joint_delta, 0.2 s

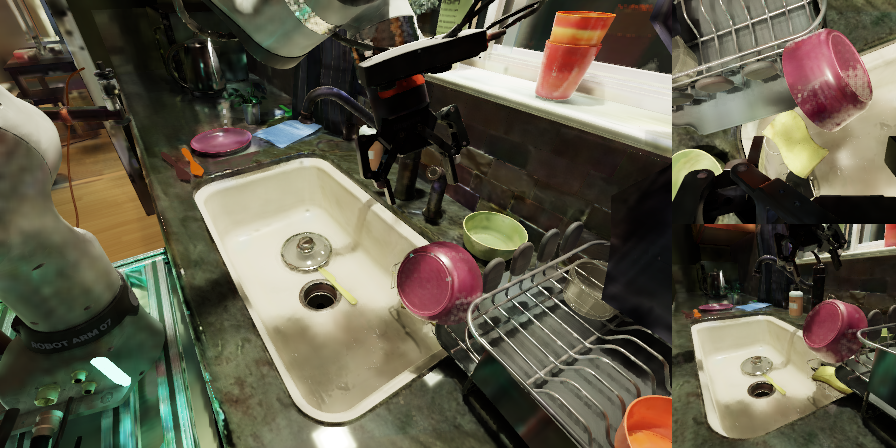R joints -3 -12 -2 -140 -41 128 -51, 470 -141 202, 7 -51 -85, -94 26 -23, 88. Camera 180 -415 452, 37 69 -62, 88 -48 0

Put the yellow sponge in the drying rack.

R516496548394311593582501
